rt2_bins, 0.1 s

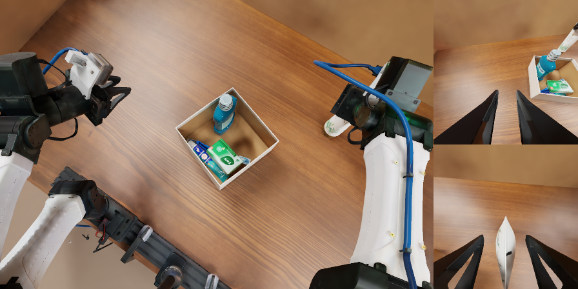R 531 -146 172, 55 4 -83, 9 -100 1, 66. L 256 306 217, 83 -16 -54, -19 -98 1, 32. Camera 146 -22 758, 22 15 -96, 56 -83 0

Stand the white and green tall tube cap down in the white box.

0 128 128 128 128 128 128 95 128 128 128 128 128 128 173
